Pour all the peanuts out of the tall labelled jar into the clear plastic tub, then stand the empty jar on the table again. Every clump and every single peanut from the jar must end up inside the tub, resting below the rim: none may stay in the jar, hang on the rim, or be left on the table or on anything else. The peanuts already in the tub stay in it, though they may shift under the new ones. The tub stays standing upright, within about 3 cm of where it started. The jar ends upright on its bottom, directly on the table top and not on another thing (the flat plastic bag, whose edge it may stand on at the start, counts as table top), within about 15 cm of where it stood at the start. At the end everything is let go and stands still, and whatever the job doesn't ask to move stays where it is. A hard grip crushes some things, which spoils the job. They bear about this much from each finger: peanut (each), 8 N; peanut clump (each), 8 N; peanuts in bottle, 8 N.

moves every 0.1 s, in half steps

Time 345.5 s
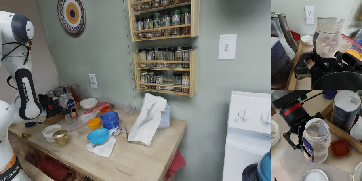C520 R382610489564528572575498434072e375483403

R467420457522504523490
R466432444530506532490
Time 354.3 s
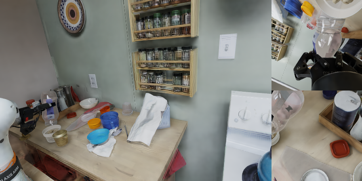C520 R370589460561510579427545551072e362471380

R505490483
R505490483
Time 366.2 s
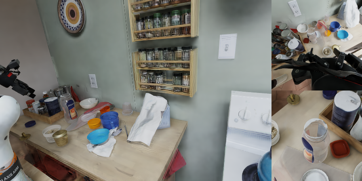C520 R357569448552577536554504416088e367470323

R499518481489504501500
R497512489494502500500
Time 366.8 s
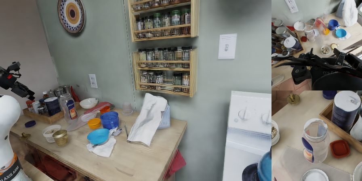C520 R357571445552579533553500415088e368470325

R499496504
R499496504
R499496504
R499496504
hold
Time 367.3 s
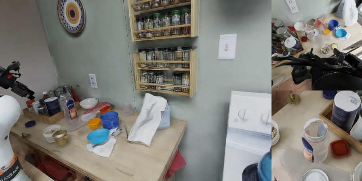C520 R357570446552579533553501415088e368470325

hold
hold
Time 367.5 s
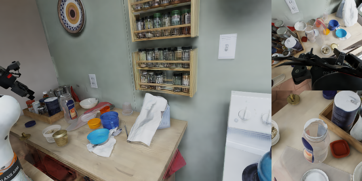C520 R356570446552579533553501415088e368470325

hold
hold
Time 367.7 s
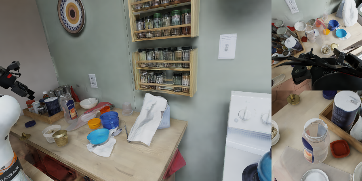C520 R356570446552579533553501415088e368470325

hold
hold
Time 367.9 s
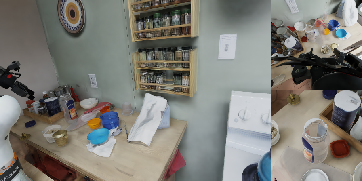C520 R356570446552579533553501415088e368470325

hold
hold
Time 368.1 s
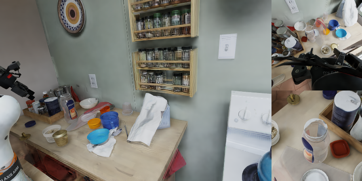C520 R356570446552579533553501415088e368470325

hold
hold
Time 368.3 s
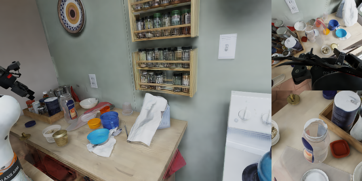C520 R356570446552579533553501415088e368470325

hold
hold
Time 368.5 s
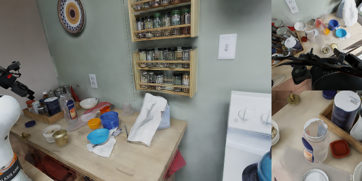C520 R356570446552579533553501415088e368470325

done
